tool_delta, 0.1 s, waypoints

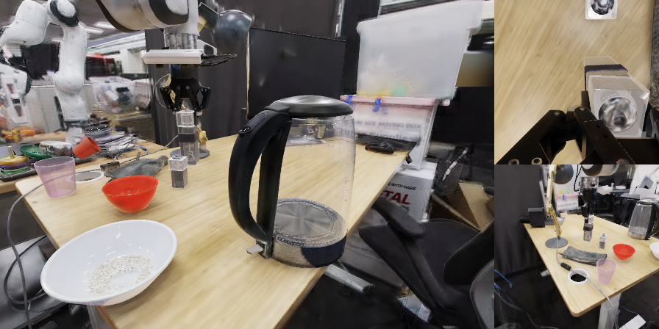R -166 109 689, 1 100 0, -99 1 13, 46. Camera 268, 1 32 95, 100 -2 0

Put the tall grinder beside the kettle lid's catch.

R510502493498501500460
